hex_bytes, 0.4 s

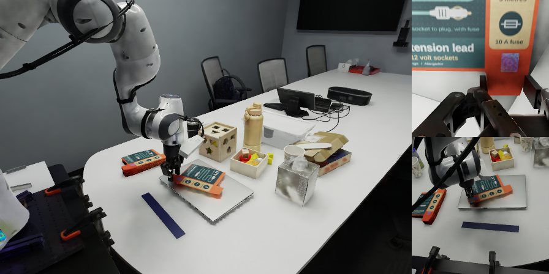R -141 580 826, -4 100 3, -44 1 -90, 48. Camera 629, -1 44 90, 100 2 0

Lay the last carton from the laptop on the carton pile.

3838E46787087CA29B8FE
